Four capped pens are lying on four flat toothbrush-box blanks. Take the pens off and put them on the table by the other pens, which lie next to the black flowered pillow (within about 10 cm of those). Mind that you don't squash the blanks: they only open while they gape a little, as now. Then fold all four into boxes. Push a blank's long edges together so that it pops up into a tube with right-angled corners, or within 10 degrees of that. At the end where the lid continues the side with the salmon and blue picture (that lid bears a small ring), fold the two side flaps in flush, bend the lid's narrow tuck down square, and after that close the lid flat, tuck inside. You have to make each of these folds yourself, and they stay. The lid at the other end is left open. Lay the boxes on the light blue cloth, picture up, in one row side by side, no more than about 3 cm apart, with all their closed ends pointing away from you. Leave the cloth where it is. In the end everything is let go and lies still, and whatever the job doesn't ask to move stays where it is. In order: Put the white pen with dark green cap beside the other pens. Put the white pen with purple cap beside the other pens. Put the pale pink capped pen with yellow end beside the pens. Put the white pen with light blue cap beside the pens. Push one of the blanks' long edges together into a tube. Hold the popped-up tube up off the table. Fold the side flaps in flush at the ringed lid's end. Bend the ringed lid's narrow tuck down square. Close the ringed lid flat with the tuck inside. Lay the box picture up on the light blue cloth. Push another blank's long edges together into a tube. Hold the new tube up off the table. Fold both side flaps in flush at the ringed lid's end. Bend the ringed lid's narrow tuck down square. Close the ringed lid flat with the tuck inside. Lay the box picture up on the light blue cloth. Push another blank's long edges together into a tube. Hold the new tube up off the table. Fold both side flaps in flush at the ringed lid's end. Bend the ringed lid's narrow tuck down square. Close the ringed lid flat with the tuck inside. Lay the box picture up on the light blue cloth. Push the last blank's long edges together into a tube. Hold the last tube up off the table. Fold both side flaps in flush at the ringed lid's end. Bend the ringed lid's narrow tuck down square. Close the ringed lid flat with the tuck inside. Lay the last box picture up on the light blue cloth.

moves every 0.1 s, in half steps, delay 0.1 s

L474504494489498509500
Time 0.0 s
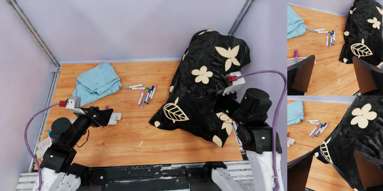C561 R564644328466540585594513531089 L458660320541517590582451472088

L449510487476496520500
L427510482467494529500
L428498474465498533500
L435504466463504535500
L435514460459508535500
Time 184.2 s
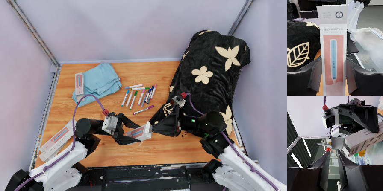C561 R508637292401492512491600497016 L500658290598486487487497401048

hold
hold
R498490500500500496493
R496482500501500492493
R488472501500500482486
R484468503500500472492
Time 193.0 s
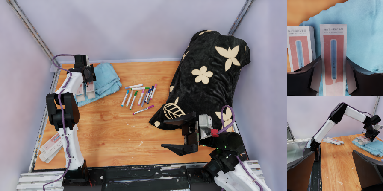C561 R518641288404476513513501599081 L414716395486580558597501523048

hold
L502504498
L502510498
L502510498500500500514
L502510498500500500511
L502510496500500500509
L502510496
L502510496
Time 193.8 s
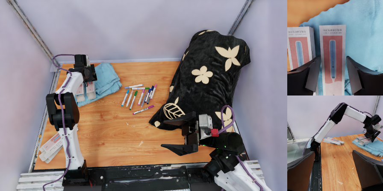C561 R518641288404476513513502599081 L414716396486580559597501523059

L503512494
L503496486
L506478482
L509448469
L512422455
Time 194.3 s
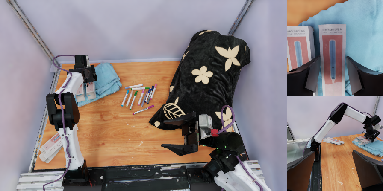C561 R518641288404476513513502599081 L414717395486580558597501523059

L516392437
L516364431
L512366435504502502500
L510388437
L502416412492516501500
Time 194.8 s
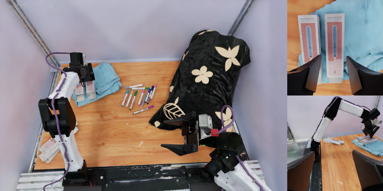C561 R518641288404476513513502599081 L414702388486579559597500523059

L494436385484528503500
L478444345477544506529
L460440322479556508529
L447448309479562510521
L449464307479568512500
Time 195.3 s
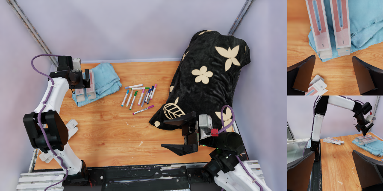C561 R518641288404476513513502599081 L410694366494584553600502508086

L455492307479572514500
L459514306477576514500
L459532308477576514500
L458536316479578514500
L466546338483574515500
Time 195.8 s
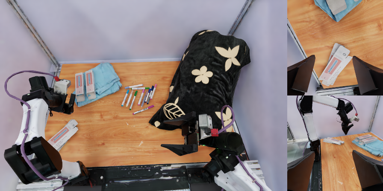C561 R518641288404476513513502599081 L396695330503590543596509475087

L474552357485572513500
L487556394489564509500
L495554421491556507500
L506544452495546506500
L510534475500538504500
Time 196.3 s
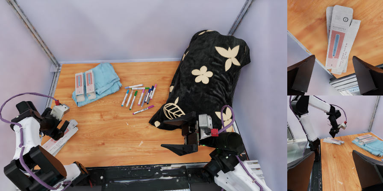C561 R518641288404476513513502599081 L389707306508595531583510446087

L509514493504526504500
L506500499506518503500
L506494499504512500500
L510494495502508498500
L513494491502506496500
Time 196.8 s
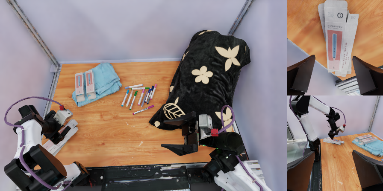C561 R518641288404476513513502599081 L388710305508595530576513437087

L515494491502506496500
L515494491500504496500
L513496493
L513500493499502494500
L509502493
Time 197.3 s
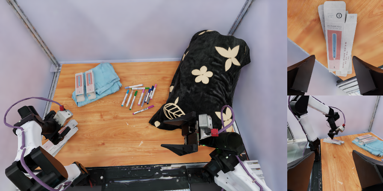C561 R518641288404476513513502599081 L389709305509594532575514435087

L507502495
L502500496
hold
hold
hold
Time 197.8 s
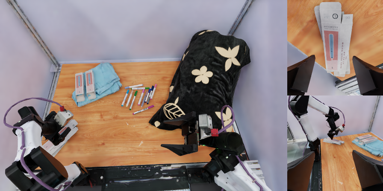C561 R518641288404476513513502599081 L390710304512594531575512435087

hold
L498512502
L498522502
L498532504
L493536507
L491538511
L491540513
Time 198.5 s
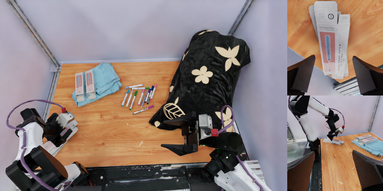C561 R518641288404476513513502599081 L391713303512595530575511435087

L491538513
L489534513
L489532513
L491532511
L493530509
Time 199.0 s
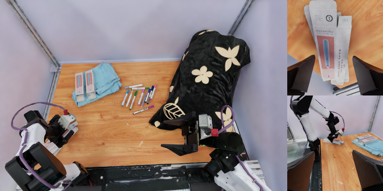C561 R518641288404476513513502599081 L391719303512595530575511435087

L493528509
L493520509
L493514509
L493510509
L493510507
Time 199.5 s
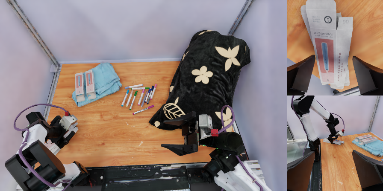C561 R518641288404476513513502599081 L391722303512594531575512435087

L495508506
L495506506
L498500504500500502483
L498494502500500502483
L500490502500500502488
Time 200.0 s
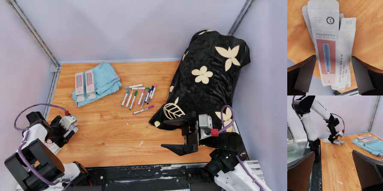C561 R518641288404476513513502599081 L390722304511594531575512435078

L500488502
L500480502
L498474500
L498460500
L498446502
L495434506
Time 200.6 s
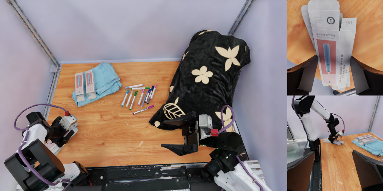C561 R518641288404476513513502599081 L391722303512595530575511435073

L493430507
L496446504
L498462502
L500474500
L498476502
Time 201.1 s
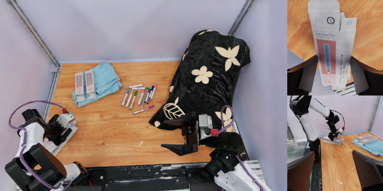C561 R518641288404476513513502599081 L391716304512595530575512435073

L495474506
L493474507
L493476507
L494484503
L498494498
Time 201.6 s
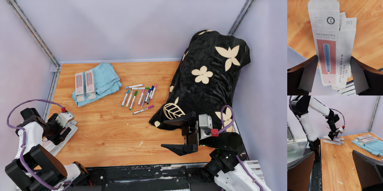C561 R518641288404476513513502599081 L390713304511594531575513435073

hold
hold
hold
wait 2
L510490503
L524480506
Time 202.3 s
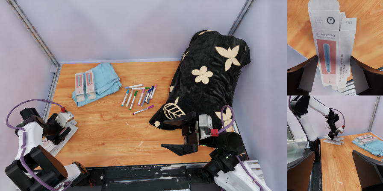C561 R518641287404476513513502599081 L390712304511594531575513435073

L555472511502500502500
L581470515504498504500
L613478516504494504500
L638496510500490502500
L648520503496484500500
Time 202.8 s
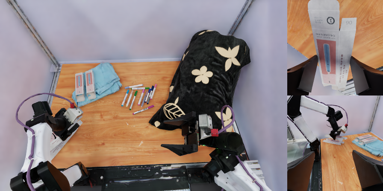C561 R518641287404476513513502599081 L404705309508593535571519432073

L644528507498480502500
L633534516502474504500
L628536523505472507500
L612544528507470507500
L600554529505470507500
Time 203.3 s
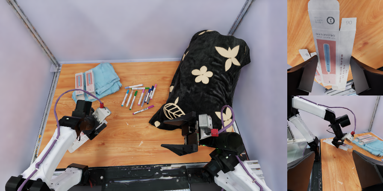C561 R518641287404476513513502599081 L436707311508594534568520430073

L572558528507472507500
L554556529512476505500
L532548527514480503500
L514546521512484503500
L501544512513488509500
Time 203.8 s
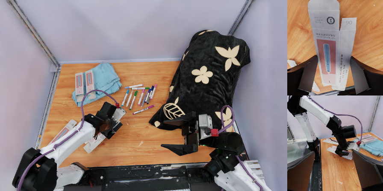C561 R518641287404476513513502599081 L450715314502593535574523436073

L495544508515492515500
L495538506518496520489
L493534507518496520489
L491526509515496515481
L489520509511494511482
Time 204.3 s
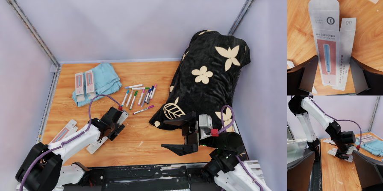C561 R518641287404476513513502599081 L451720314495591542573532439070

L489516507507494509485
L490516503505496507493
L490518501503498506500
L490518501503498506500
L492516499
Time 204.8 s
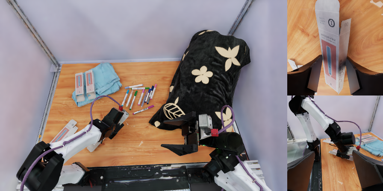C561 R518641287404476513513502599081 L451721315492589545573536442054

L496510500
hold
hold
hold
hold
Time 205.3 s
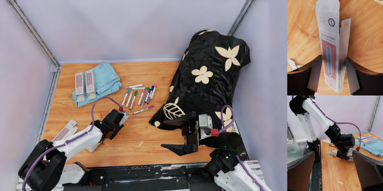C561 R518641287404476513513502599081 L450722315490588546573538443054

hold
hold
L500502498499502492509
L500502498499504484509
L502502496506508460507
L506504497508512436500
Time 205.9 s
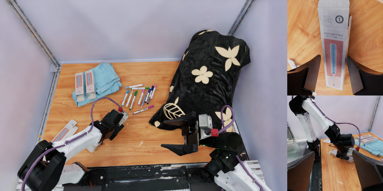C561 R518641287404476513513502599081 L449722315492588547574537444062

L510504495511518421500
L521504494511524417500
L530502497510528433500
L537500495509530449500
L537496495505528468492
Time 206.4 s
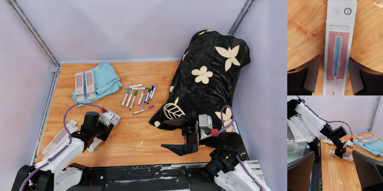C561 R518641287404476513513502599081 L447724315526580553584508447062

L531496495504524480492
L524494496503518486494
L518494500503514490500
L514494501503510492500
L512492503503510492500
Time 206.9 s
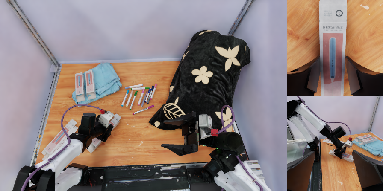C561 R518641287404476513513502599081 L450724314537577551581501441055

L510492503505508494483
L508494505504506496483
L506496503502504498489
L502496502502502498491
L500498502500500500491
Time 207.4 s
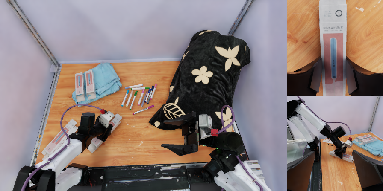C561 R518641287404476513513502599081 L451724314541576551578499438048

L500498502500498500491
L502480504
L505462508
L513428513507506495490
L520396522515514489490
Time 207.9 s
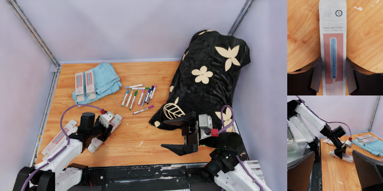C561 R518641287404476513513502599081 L451723314542576550578499437048

L535366517524530478490
L546352504527546470490
L558350485527556462490
L571350470526562458490
L587356449524566454490
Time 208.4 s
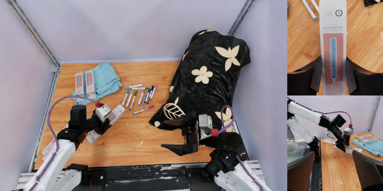C561 R518641287404476513513502599081 L457699318561558553565501424048

L594356438523568450490
L603362427519568445490
L608366419517568443490
R496498500500500502500 L616376410513568441490
R492496501500500504500 L619378406511566441490
